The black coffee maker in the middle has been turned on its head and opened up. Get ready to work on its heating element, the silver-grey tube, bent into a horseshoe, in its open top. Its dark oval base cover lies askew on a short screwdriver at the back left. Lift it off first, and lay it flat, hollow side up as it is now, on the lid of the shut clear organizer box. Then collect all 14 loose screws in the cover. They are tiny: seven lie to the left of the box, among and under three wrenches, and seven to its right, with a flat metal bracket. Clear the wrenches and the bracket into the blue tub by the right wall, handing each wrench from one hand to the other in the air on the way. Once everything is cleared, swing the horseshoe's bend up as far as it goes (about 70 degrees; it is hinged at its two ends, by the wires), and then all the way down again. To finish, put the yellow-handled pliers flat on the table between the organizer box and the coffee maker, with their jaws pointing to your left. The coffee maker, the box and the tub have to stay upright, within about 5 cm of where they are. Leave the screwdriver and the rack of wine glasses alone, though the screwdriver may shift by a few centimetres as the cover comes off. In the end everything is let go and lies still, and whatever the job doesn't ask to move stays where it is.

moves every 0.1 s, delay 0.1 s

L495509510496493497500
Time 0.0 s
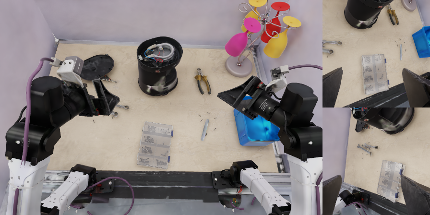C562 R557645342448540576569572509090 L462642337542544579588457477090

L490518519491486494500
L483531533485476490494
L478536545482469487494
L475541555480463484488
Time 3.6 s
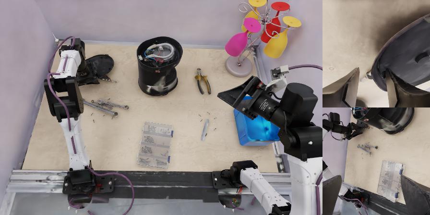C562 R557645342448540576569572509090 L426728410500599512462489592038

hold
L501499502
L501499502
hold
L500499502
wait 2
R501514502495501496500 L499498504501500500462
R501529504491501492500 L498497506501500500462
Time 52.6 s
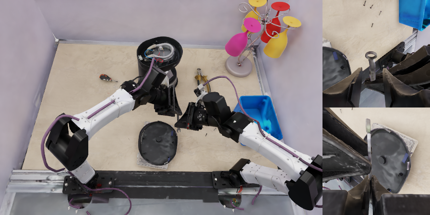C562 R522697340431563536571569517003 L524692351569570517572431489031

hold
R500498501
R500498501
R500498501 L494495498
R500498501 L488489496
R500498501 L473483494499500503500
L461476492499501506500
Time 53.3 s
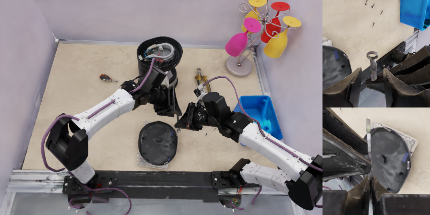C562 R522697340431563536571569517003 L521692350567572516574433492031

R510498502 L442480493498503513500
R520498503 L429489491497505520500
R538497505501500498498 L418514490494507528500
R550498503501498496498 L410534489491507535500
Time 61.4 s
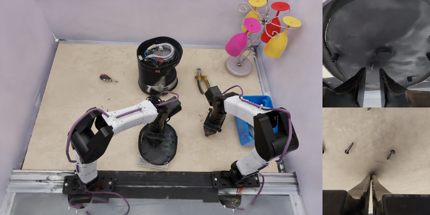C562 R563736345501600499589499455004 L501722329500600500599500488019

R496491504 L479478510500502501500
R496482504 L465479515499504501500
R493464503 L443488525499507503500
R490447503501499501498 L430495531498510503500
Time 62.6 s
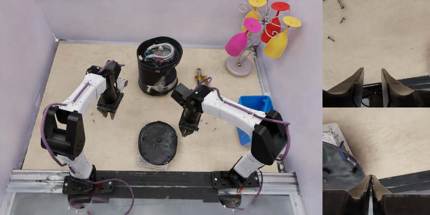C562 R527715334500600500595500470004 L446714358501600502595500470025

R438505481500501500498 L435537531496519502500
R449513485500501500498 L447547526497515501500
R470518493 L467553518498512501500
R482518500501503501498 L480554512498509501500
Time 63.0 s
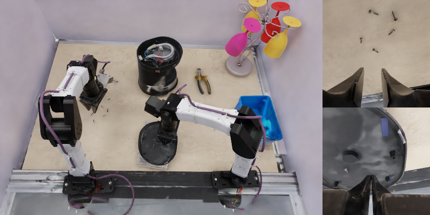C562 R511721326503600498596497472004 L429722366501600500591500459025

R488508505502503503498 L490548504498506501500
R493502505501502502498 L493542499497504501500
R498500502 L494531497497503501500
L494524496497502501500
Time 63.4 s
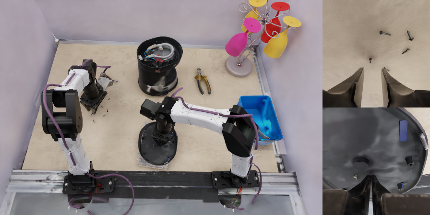C562 R508724327500600500595500470004 L428731369501600502589500455025

L494520494496502501500
R501498501 L494519491495501501500
R501498501 L495518490494501501500
R501498500 L495518489494501501500
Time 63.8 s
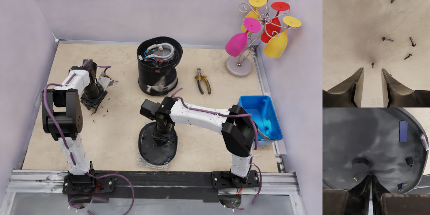C562 R508724327500600500595500470004 L428732370501600504589501455025

R501498500 L495516490494501500500
R501498500 L496510493497500500500
R501498500 L497503498
L498501499
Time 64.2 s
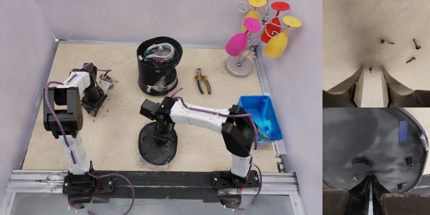C562 R508724327501600499595499470004 L427735367501600499589498454025

L498501500
R499498501
R499499501 L498501499
R499499501 L498501500
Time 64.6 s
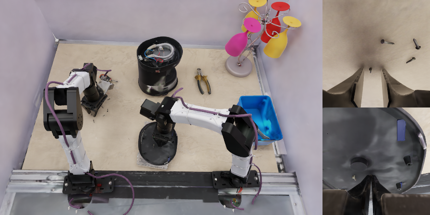C562 R508723327501600499595499470004 L427735367501600499589498454025

L498501499
L498501500
L498501499
L498501499
hold
R499499500501500501518 L499502499500500500475
R499499500501500501518 L498503500500500500475
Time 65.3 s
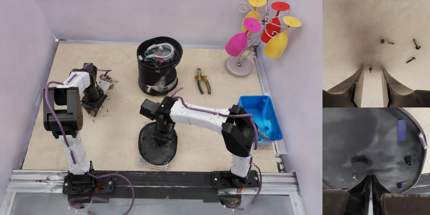C562 R508723327501600499595499470005 L427735367500600499589499454016

R499498500501500501515 L499503499500500500484
R500497501 L499500499
R502488503 L498498501
R505479505 L499497503
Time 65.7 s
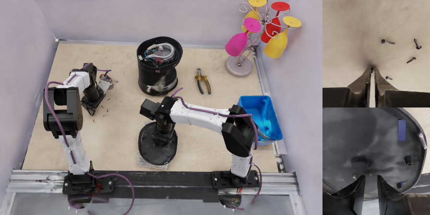C562 R508723327501600499595499470020 L427735367501600499589499454004

R518475515501493501500 L499487503
R531474524501487501500 L499477503
R551479537501476501500 L503459502
R561482544501467501500 L507442500
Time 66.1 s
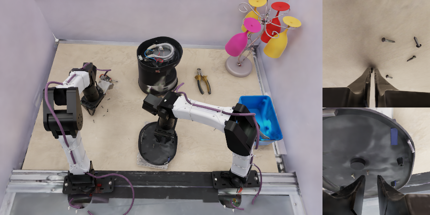C562 R514719334501600499597498476020 L427733368501600498589498454004

R570488548501457501506 L525434487
R576494548500450500506 L542429474
R579499548500446500505 L562443460
R580500548500444500500 L574459453
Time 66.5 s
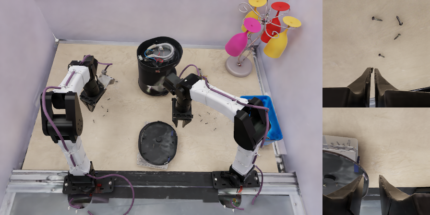C562 R534717352500600499600500510025 L435718364500600500587500451004

R578505547500443500500 L576478448499496500497
R575510548500442500500 L574490444497494500497
R561525542500453500500 L573493447498492500497
R549539538501465500500 L573492449500491499497
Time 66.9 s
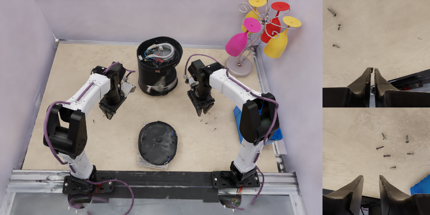C562 R559718366501600498586500552025 L459715350499600498585500447004

R528546528502477501500 L573490450502490499497
R516549517502485501500 L572490450502490499497
R506542509502490501500 L572492450502490499497
R502534506502494501500 L572494451502489498497
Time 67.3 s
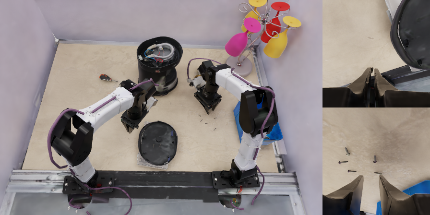C562 R566732372501600497575501566025 L483714333498600498584501446004

R500521505503496501500 L565504459501489498497
R500513504503498500500 L558513468501489498497
R501509501 L539520481501490498497
R501507499 L527521491502491497497
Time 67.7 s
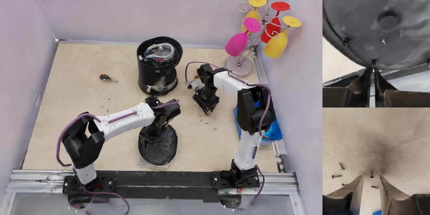C562 R566734374500600499574500567025 L497719322496600497586502449004

R502507497 L517512498502493496497
R502507496 L510506498501495497497
R502506496 L508501497500496498497
R501503499 L506499497500497498497
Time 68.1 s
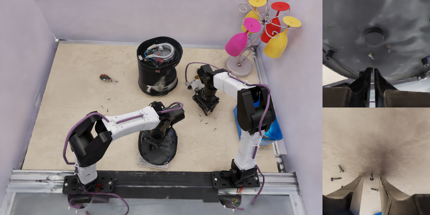C562 R566736373501600499574500567025 L500722323499600499588501452004

R500502500 L505499496
R500502500 L504499496
R501502500 L503499496
R501502500 L503499496
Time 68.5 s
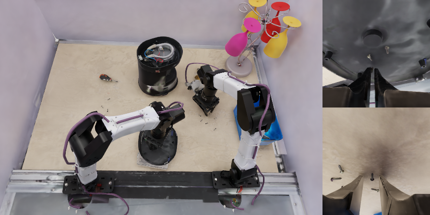C562 R566736373501600499574500567025 L500722323499600499589500454004

R501502500 L502499497
R500502500 L501499498
R500502500
R501502500
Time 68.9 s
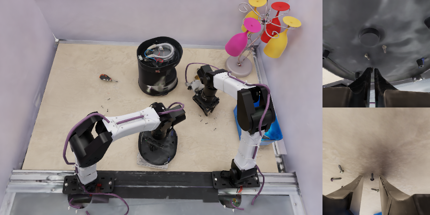C562 R566736373501600499574500567025 L501722322499600499589500455004

R501502500
R501502500
R500503500500499500475 L500498500500500500517
R500504500500499500475 L500498500500500500517
R500504498499500501483 L500497500500500500515
R498504497 L500496500
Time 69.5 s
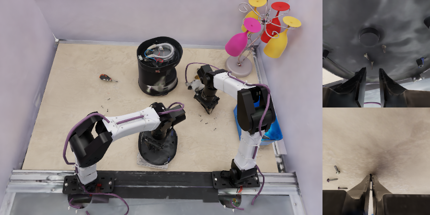C562 R567736374502600501574498568004 L501722322499600499589500455019

R498502498 L499487500
R496501500 L498478501
R496490500 L485472502501502500500
R496480500 L474467505501503499500
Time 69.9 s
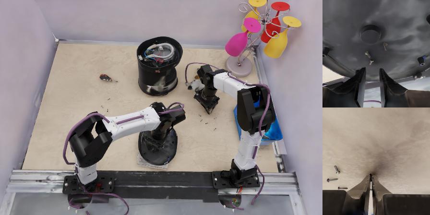C562 R567736374502600501574498568004 L500721322498600498589501455019

R492460497 L456472516502508498500
R488440495 L441480528501512499500
R471432480 L431491543500516501505
R456429463 L431497552499521502505
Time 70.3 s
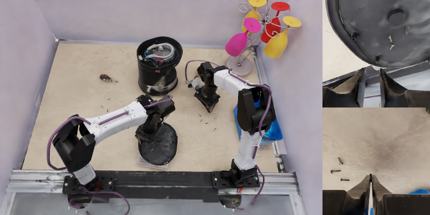C562 R565728374503600499573499568004 L486714328501600500588499452020

R441443444 L435498560500524501505
R434459436500503502497 L438499563500527501500
R434474435500506502497 L445500569500528500500
R436484434499508501497 L450500575501529500500
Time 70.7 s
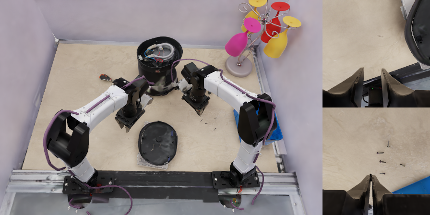C562 R542716356501600501567498574004 L465714349500600498578499438024

R438488433498510500497 L453500578501529500500
R438488435499511501497 L455500579501528500500
R438489436499511501497 L459506577500526500500
R436491440499511501497 L461513575500524501500
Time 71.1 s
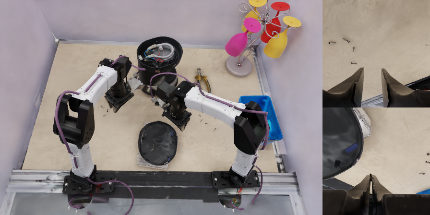C562 R526716337502600501567498574004 L454716371500600500567500425024

R440501449499511501497 L469527558499518501500
R447511455499511500497 L475537544499513501500
R467518471499510500497 L483540525499509501500
R477519486500510502497 L490538519501506500500
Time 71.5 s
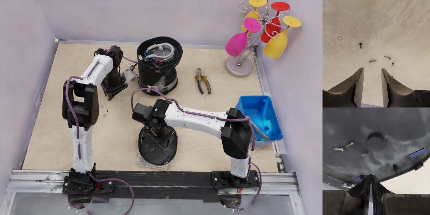C562 R511721321504600499568498573004 L446727384500600495557496418024

R485509497501508504497 L493529516504504500500
R491503500501507503497 L494524511503503500500
R495499499500505501497 L493517507
R497498499500504501497 L493511506
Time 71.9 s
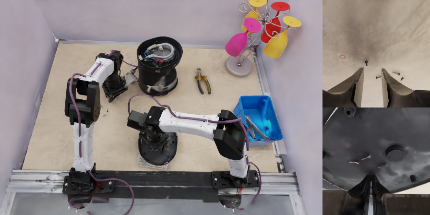C562 R507724321501600500571499571004 L446733387500600498555498416024

R498498499500504500497 L493508504
R498498499499504500497 L493506502
R499497499499503500497 L493506501
R499497500 L493505501
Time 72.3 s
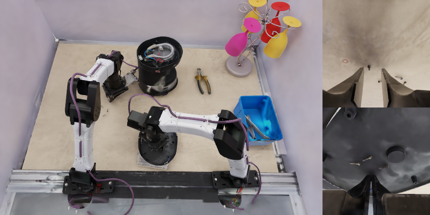C562 R507724321501600500573499569004 L446734388500600500555499416024

R498497500 L493505501
R498497500 L495504500
R498497501 L497503500
R498497501
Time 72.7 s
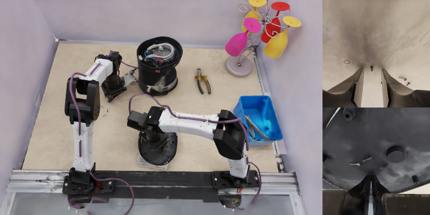C562 R507724321501600500573499568004 L444735388500600499554499416024

R499497501
hold
hold
hold
